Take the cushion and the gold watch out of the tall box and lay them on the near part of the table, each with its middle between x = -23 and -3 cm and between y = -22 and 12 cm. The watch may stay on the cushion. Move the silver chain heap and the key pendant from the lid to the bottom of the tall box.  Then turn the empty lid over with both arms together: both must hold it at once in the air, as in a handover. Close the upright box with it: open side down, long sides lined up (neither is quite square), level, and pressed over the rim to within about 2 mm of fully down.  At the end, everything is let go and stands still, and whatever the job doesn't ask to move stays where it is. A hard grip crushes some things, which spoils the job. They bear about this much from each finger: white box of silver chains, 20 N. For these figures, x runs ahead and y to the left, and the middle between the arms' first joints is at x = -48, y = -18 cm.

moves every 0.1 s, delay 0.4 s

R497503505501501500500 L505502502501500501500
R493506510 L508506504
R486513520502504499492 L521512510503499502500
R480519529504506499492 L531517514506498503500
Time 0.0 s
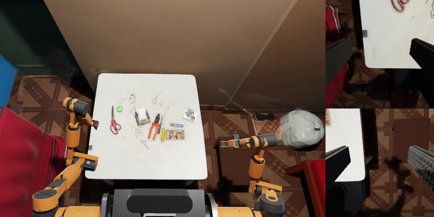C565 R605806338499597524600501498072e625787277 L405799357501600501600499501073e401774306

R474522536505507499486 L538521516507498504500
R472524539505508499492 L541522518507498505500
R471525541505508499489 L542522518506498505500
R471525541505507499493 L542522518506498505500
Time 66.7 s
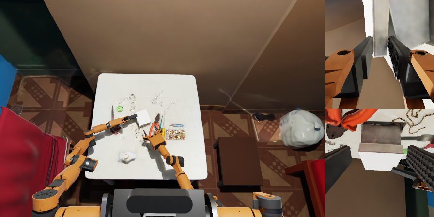C565 R486854380460552576411499454070e555787252 L463852401582530548458590515020e399773306

R498507502500500500473 L495499498
R498507502500500500485 L492500496
R498508503500500500473 L486496493
R498508503500500500484 L482493491
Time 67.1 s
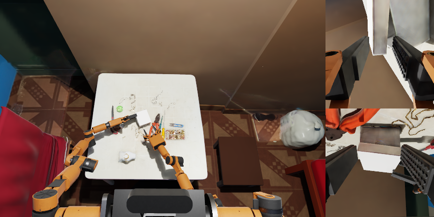C565 R485856380460552576411499454044e555787254 L463851401582530548459590515030e399774304

R498507504500500499482 L476492488500500501505
R497506505500500500493 L474487487500500500505
R496505508500500500492 L470484484500500501518e463507469
R494503510 L467481482500500501515e460503469
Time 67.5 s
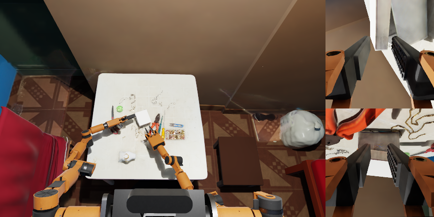C565 R484859381460552576411499454011e556787258 L458849399583530548459590515030e393778297

R495501510 L472485484500501501517
R496500509 L480489489500500500509
R497499508 L490493495500500500506
R497497508 L497499497
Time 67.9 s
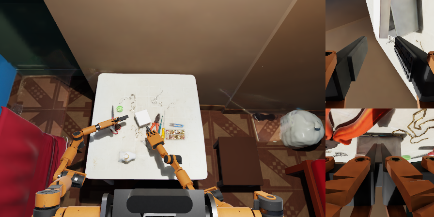C565 R483862384461553576411499454000e556786263 L445842394582530548459590514045e383782286

R496497507
R497497506
R497497504
R498498503
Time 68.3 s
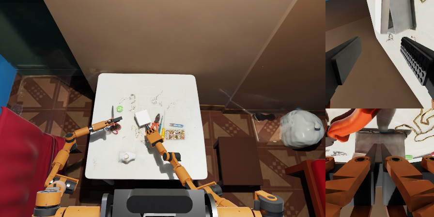C565 R481862387461553576411500454000e555785268 L440840391582530548459590514053e376782281

R501499498
R504499492
R506498488500500500514
R507496487500500500511
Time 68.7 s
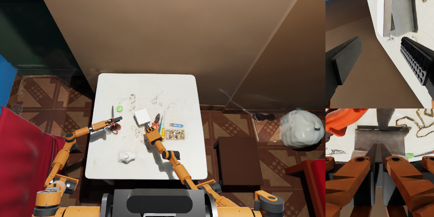C565 R480861389461553576411499455000e555784268 L440839391583530548459590514053e376782281

R507495487500500500528
R505495488500500500519
R505494490500500500530
R505494490499500500521
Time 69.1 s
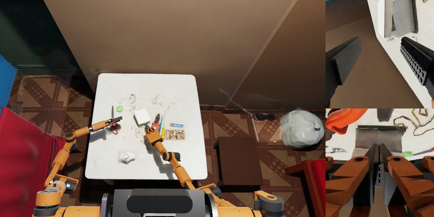C565 R482859386461552576411499454009e555785263 L441839391583530548459590514053e376782281

R505494490499500500531
R505493490500500500521
R504495491500500500522
R502497493500500500512
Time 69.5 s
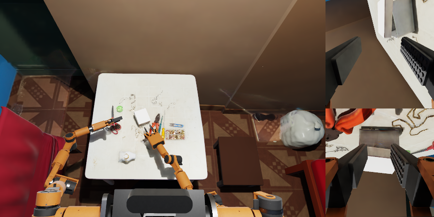C565 R484857382461552576411499454037e555787256 L441839391583530548459590514053e376782281

R501498497500500500508
hold
hold
hold
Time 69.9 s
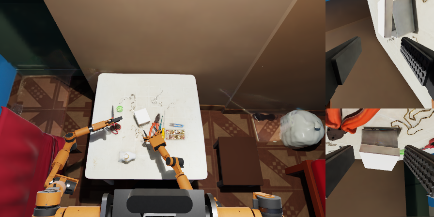C565 R486854378461552576411499455069e554787250 L441839391583530548459590514053e376782281

hold
L506500505497499501495
L512500509493498501495
L520500514488498502482
L527499519485497504486
L528497521485497504479
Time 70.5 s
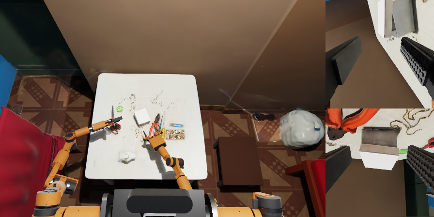C565 R486854378461552576411499455070e554787249 L441840391582532548458590512052e376781282

L527497521485498504489
L527499520488498503482
L525503518491498503490
L524509514495499502489
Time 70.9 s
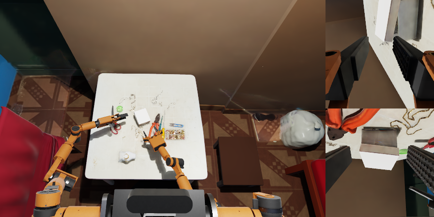C565 R486854378461552576411499454070e554787249 L452839398579544543456589490030e376777290

L522510513
L519512509
L516512507
L509510505
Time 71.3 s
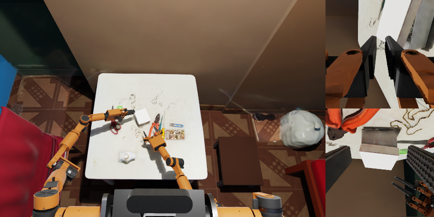C565 R486854378461552576411499454070e554787249 L463840406576553538453585477009e382771302

L503509502
L501509500
L501509500
L500507500
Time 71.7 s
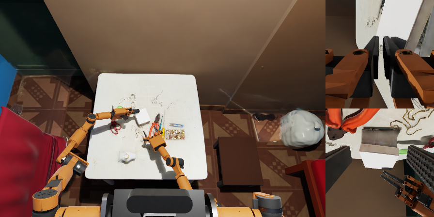C565 R486854378461552576411499454070e554787249 L468846408576553538452585476005e390771307

L500505500
L501502500
hold
hold
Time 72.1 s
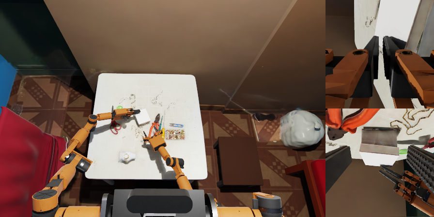C565 R486854378461552576411499454070e554787249 L469850408576553538452585476005e394770309

hold
R499502501500500500493 L497496499500502500500
R498504503500500500493 L494492498500503500500
R497506505500500500477 L485485495500503500500
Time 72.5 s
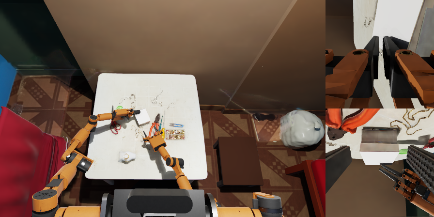C565 R486854378461552576411499454070e554787249 L469850408576553538453585476005e394770309

R497506507500500500482 L476483490500503500500
R497507507500500500472 L466485486501502500517
R497507508500500500485 L461487483500501500517
R496507508500500500473 L468490486500500500520
R496507508500500500484 L477492490500500501510
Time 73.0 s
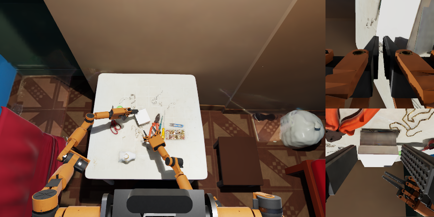C565 R485856379461552575411499454045e554787253 L463845406577553535452585478005e387769307

R496507508500500500482 L489497494500500501506
R496506509501500500494 L496500498
R495505510501500500492
R495503511
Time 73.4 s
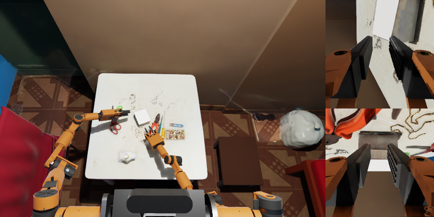C565 R483860382461553575411499454011e555786259 L450840401578553534452585478027e376770301

R496501511
R496500510
R496499508
R496498507
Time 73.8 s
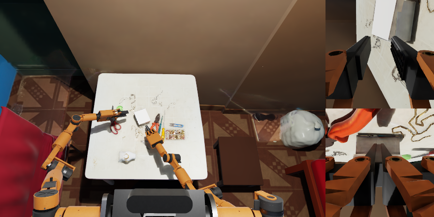C565 R482862386461552576411500454000e556785266 L449840400577553534451585479028e374770299

R497497507
R497497506
R498498504
R498498504
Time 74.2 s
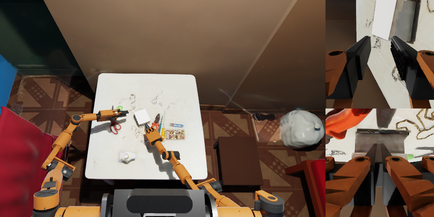C565 R480862389461552576411500454000e555783271 L449840400577553534451585479028e374770299

R501498498
R504498492
R506498487499500500514
R507497486499500500511
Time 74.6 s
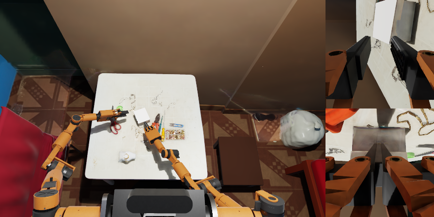C565 R479861391461552576411500454000e554783272 L449840400577553534451585479028e374770299

R507495487500501500528
R505495488500500500519
R504494490500500500530
R505493490500500500520
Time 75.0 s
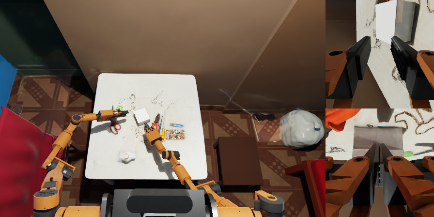C565 R481859388461552576411499454009e554784266 L449840400577553534451585479028e374770299

R505494489499500500531
R505494490499500500521
R504495492500500500523
R503497493500500500512
